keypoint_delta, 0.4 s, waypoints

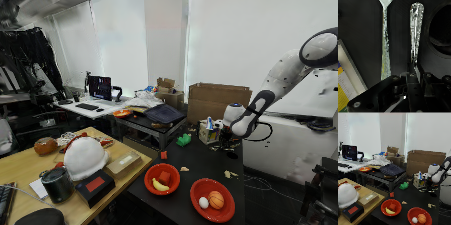R 380 542 703, 0 99 15, 0 15 -99, 7. Camera 563, 0 36 93, 100 -1 0

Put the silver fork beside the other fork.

R498501501500500495500499508
